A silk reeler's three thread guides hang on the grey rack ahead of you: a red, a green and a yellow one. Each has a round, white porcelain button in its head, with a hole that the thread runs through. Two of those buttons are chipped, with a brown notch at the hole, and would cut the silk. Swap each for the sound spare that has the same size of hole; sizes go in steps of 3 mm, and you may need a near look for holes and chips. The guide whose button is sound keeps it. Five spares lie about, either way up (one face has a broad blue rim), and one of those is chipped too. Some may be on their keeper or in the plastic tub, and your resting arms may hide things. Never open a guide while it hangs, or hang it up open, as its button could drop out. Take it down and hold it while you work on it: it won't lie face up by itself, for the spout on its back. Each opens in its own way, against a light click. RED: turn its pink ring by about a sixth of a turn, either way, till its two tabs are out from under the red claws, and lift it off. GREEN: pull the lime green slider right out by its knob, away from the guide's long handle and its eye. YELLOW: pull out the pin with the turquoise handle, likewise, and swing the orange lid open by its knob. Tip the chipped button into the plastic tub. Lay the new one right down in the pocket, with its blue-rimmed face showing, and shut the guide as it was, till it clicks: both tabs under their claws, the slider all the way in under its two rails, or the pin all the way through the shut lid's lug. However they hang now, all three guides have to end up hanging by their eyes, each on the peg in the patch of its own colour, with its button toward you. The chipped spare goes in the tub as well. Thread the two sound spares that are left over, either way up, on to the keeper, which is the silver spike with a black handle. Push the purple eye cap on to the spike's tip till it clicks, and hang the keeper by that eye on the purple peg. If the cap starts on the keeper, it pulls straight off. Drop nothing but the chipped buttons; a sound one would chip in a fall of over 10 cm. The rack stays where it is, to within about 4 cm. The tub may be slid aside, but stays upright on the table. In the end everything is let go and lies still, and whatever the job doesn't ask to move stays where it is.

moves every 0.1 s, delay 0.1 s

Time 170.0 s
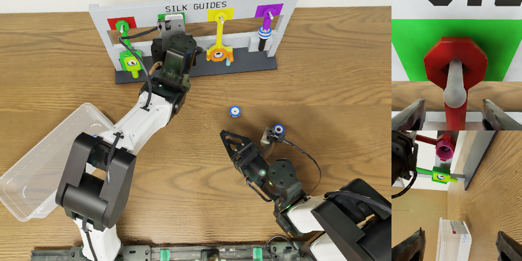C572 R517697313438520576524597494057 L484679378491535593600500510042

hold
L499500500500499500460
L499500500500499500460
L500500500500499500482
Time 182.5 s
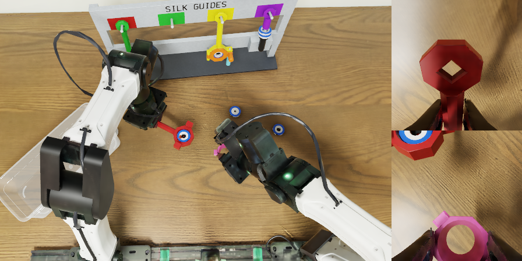C572 R522702302461580547575498566042 L467699325514599491547501588014

R546552481497518498490 L428467516505506505490
R530547488497512498490 L427468513505506506490
R520543491496507497490 L426470513505507506490
R514535494496504497490 L425474509504507507490
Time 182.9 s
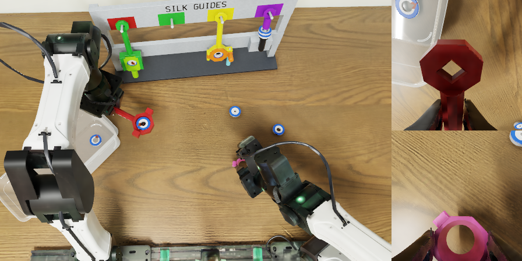C572 R530712299466578552582498557042 L445688329511599496547498588014

R513533492495504496490 L424478508502507508490
R513526492495503497490 L424484504501506509490
R512521492495503497490 L423486502500506509490
R511517492496502497490 L422486497500506510490
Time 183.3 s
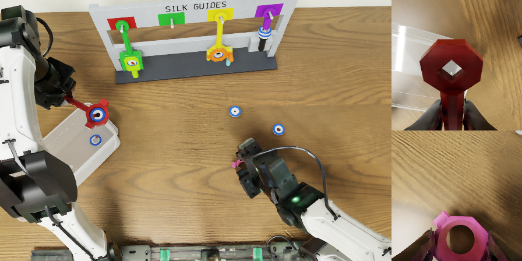C572 R531717300468579552583497555042 L417676331502600504547496588014

R511516492496502497490 L421486495501506510490
R511516492496502498490 L430496479502505513490
R511516492496502498490 L439504466503505515490
R508513493496502498490 L470506457506505520490
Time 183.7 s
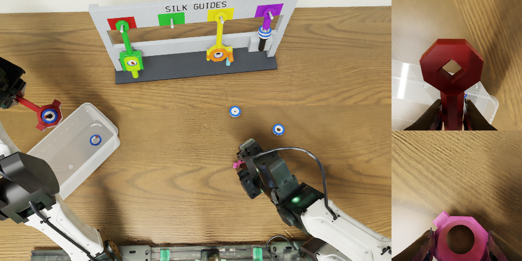C572 R532719298469580551584497554042 L392674327489599511548496588014

R504507496 L496498454510505526490
R502503499 L512486464513504531490
R501502499 L516480475514502535490
L515482483514499536490
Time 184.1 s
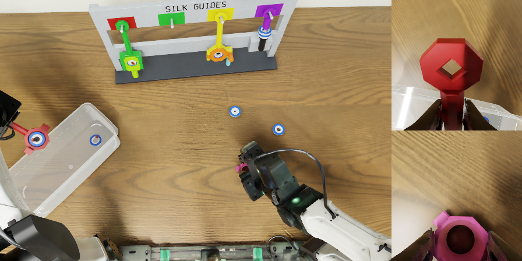C572 R533721298470581550584498554042 L392668316458584534553493584014

L514487481513496536490
L513491478514494536490
L513491476515492536490
L513495474514491536490
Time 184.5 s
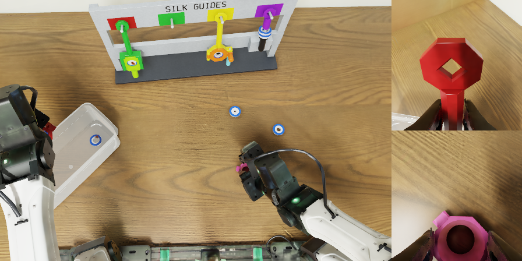C572 R533721298470581550585498553042 L400662314432549554557491581013

L513498473512490537490
L510504473507489533490
L508509474502489529490
L504512479496490522490
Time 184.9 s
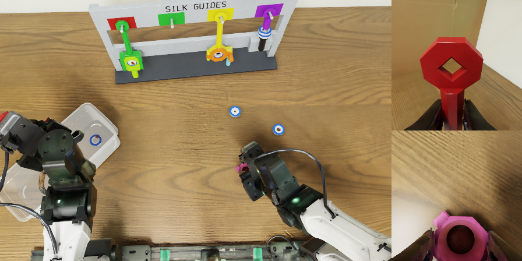C572 R533721298470581550585498553042 L406657309419505558557485581013

L503515485490492516490
L501514492488494510490
L500511497489497506490
L500510500491498503490
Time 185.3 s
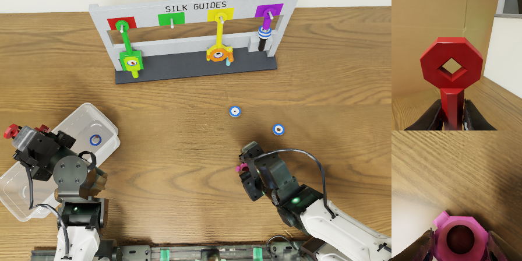C572 R533721298470581550585498553042 L407658304415495552553493585013

L501509502493499502490
L498510504492499498490
L495510505490500494490
L488504510490500484490
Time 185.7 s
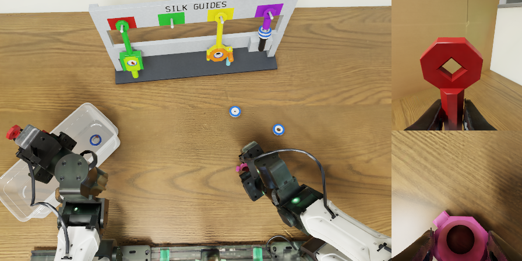C572 R533721298470581550585498553042 L406662304414501552552503586013

L483492515494500475490
L482487520498500469490
L484492525499500466490
L488497525500501469490
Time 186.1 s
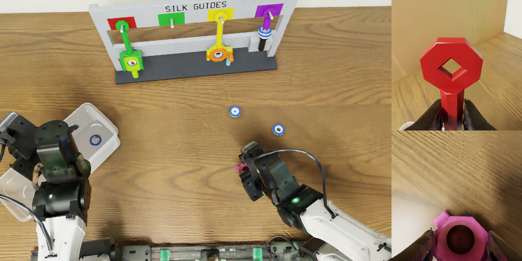C572 R533721298470581550585498553042 L399664305417537543550512586013

L491499524500501472490
L495501520501502479490
L497497517503502485490
L499498512503502491490
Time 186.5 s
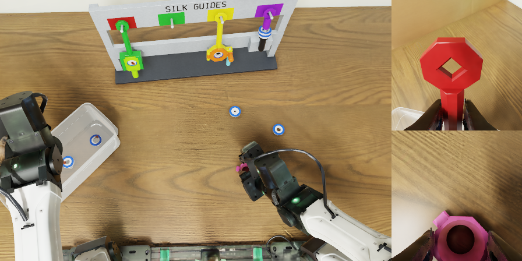C572 R533721298470581550585498553042 L396665309429557540552504586014

L499497508502501495490
L499497506502500497490
L498496505
L497496504
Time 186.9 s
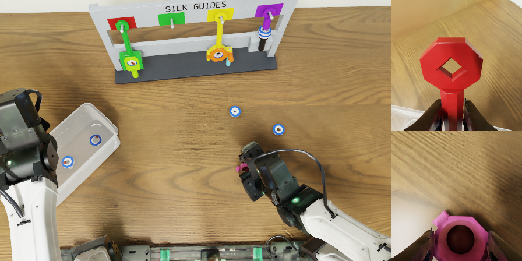C572 R533721298470581550585498553042 L397666311431559542553502585014

L497496504
L498497502
L499498501
hold
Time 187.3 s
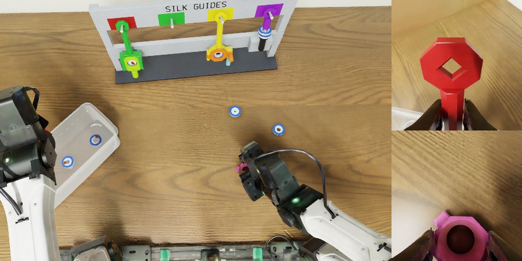C572 R533721298470581550585498553042 L396665311432560542553500585014

hold
hold
hold
R500500500500500500522 L509502502498500498490
R500500500501500500522 L519504504497501495490
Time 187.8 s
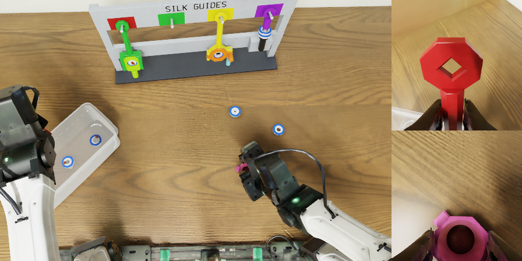C572 R533721298470581550585498553044 L396665311432561541552501585014

R501491500501500500519 L540507507494500489490
R501482500 L557509510492500484490
R511470516501506501500 L567512513493498481490
R518458537504511503500 L569515515494496479490
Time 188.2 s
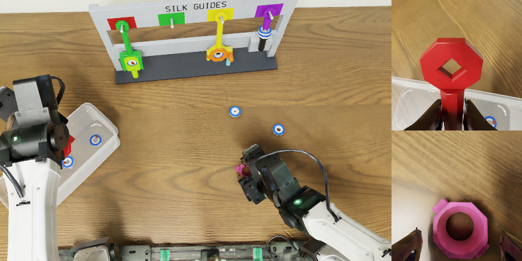C572 R537720295474584547586498552063 L413669312445577532556506583014

R530462557506518504495 L572522514494495478490
R538473563505520504495 L574527514494494476490
R541485561502520503500 L575531511492495476490
R540488560502519503500 L576533509491495475490
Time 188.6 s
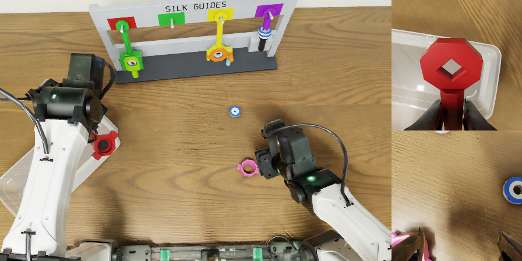C572 R551714313488583554597498526059 L436676317463590521555503583013

R528495549504514503500 L577536508489496475490
R520505539504510502500 L577537505488497475490
R509510522502505502500 L577540504487498476490
R504509514501503502500 L577541502486498476490
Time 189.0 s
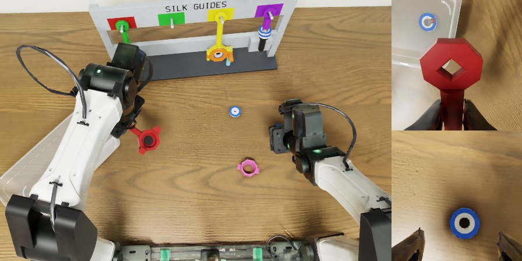C572 R559718325494583556599498513059 L459688320485598508554501584013

R500499511502501502500 L573542502487498477490
R500497507 L571541501487499477490
R500495507 L561535499489499480490
R500495507 L553530497490500483490
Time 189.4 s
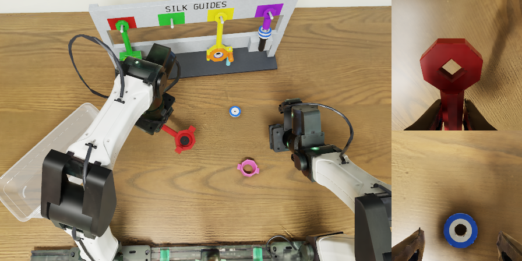C572 R559719326495582557599498512059 L478702323505600496552500585013

R500495507 L539520495492500487490
R500494507 L530513495494500490490
R499494507 L520507495496501494490
R498494507 L514504496498501496490
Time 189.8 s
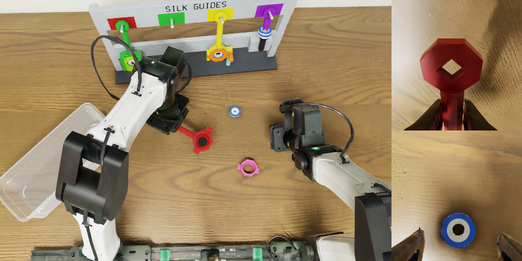C572 R560719326495582557599499511059 L486707323515598491551500586013

R498496505 L511503496498502497490
R499498502 L509503496498502498490
L508504495
L507504495
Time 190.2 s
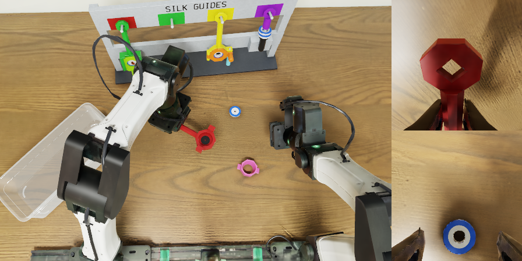C572 R559718327494581558599499511059 L488706324516598491551499586013

L506504495
L504503496
L502502497
L500502498
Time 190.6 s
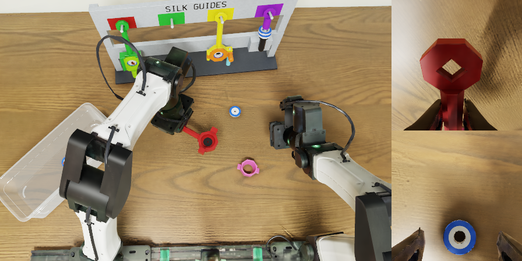C572 R559718327494581558599500512059 L489707323517598489552500585014

L499502498
L499502499
L499502498
L499502498
L499502498
L499501498
hold
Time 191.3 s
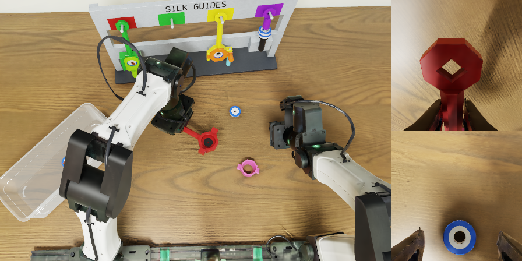C572 R559718327494581558599500512059 L489707322517598489552500585014

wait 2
R500504500
R500508500
R499513499
R500518497
R500520493
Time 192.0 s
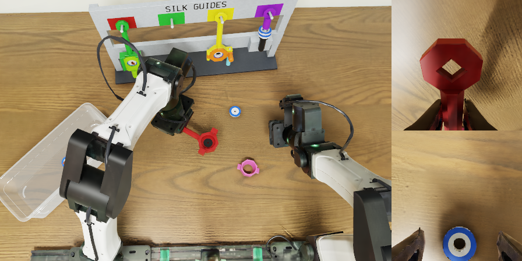C572 R559718330493580560599500511059 L489707322517598489552500585014

R500521490
R500518487497500500500
R501515487496500500500
R501513487496500500500
